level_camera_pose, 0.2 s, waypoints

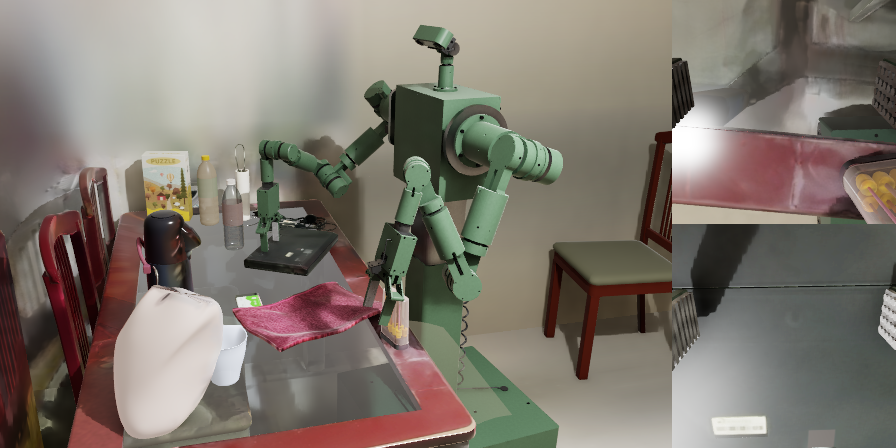R -222 838 2079, 1 100 2, 31 -2 95, 85. L 90 725 1366, -26 96 -9, -32 0 95, 85. Camera 878, 0 34 94, 100 0 0
R444710770501600502531498595085 L523681591474596491468500595085

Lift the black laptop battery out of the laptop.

R446707770501600502531498595085
